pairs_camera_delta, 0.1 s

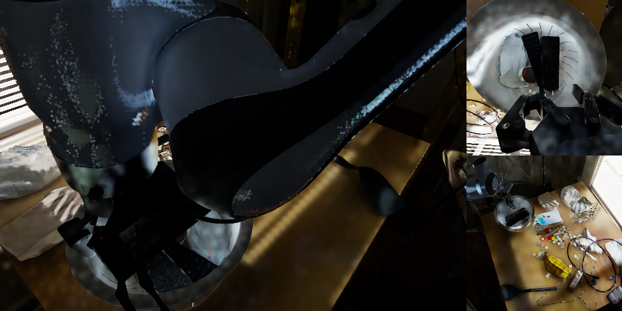R -142 106 432, -15 60 79, -68 51 -52, 61. Camera 529, 1 -76 -65

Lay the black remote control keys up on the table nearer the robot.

position x=+0 y=+1 z=+3 rotation rx=+0.0 ry=+0.1 rz=+0.0 grip=+1
